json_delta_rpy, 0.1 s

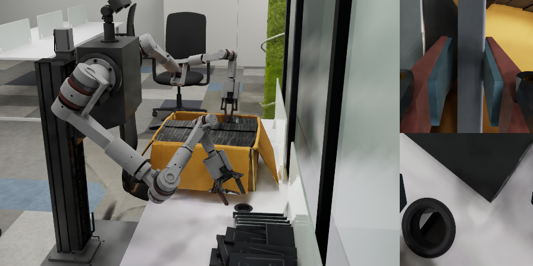R 489 -144 82, 47 -14 -87, -73 -62 -29, 76. L 430 456 195, -4 -26 -97, -100 -4 5, 19. Camera 519 -1712 919, -10 93 -34, 99 10 0

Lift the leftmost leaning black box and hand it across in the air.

{"right": {"position": {"x": 1.4, "y": -11.2, "z": 0.3}, "rotation": {"roll": -2.1, "pitch": -0.9, "yaw": -2.2}, "grip": 1.00}, "left": {"grip": 0.23}}
